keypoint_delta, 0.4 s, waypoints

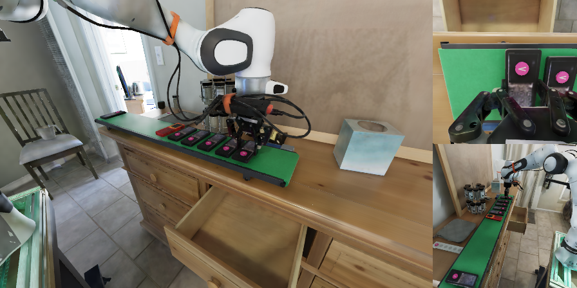R 88 267 459, -1 100 0, -84 -1 55, 53. Camera 335, -2 47 88, 100 4 0

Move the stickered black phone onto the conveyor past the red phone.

R511499506466500523534501478
